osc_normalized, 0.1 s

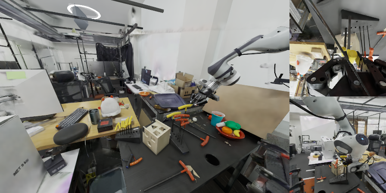R 569 -154 259, 33 59 -74, -91 42 -6, 19. Camera 324 529 564, 71 -61 -35, -65 -76 1

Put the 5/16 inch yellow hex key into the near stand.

[-0.018, 0.026, -0.007, 0.005, -0.012, 0.015, 1.00]
